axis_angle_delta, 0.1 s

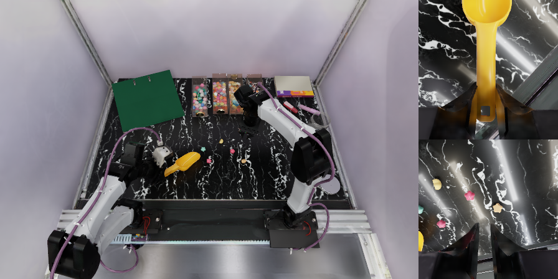R 322 -137 138, 25 -6 -97, -35 -93 -4, 14. L 163 210 82, 36 -51 -78, -75 -66 10, 22. Camera -178 6 956, 50 1 -86, 1 -100 -1

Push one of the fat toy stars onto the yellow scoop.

right position: -2.0 6.6 -4.4; rotation: 0.26 0.57 -0.78 26.3; gripper: 0.5
left position: -1.1 -1.6 1.8; rotation: 0.94 0.13 -0.31 8.0; gripper: 0.0
